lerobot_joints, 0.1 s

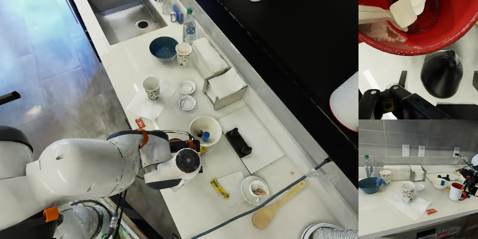R joints -6 0 -16 -155 16 158 102, 389 -148 27, 9 10 -99, 68 -73 -1, 84. Camera 224 -262 927, 34 29 -89, 65 -76 0
{"j1.pos": -6.0, "j2.pos": 0.1, "j3.pos": -16.0, "j4.pos": -155.4, "j5.pos": 15.5, "j6.pos": 157.7, "j7.pos": 101.8, "grip.pos": 100}

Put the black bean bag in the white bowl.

{"j1.pos": -5.9, "j2.pos": 0.7, "j3.pos": -15.8, "j4.pos": -155.2, "j5.pos": 17.8, "j6.pos": 158.7, "j7.pos": 99.7, "grip.pos": 100}
